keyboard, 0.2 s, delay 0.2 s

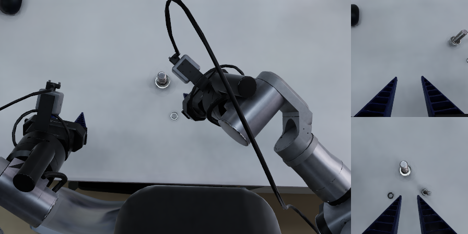R 34 1047 258, -42 84 35, 64 0 77, 32. L -226 1018 199, 14 75 65, 98 0 -20, 48. Camera 1137, 0 98 18, 100 0 0

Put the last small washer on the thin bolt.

R> a8 f16 s14 q2
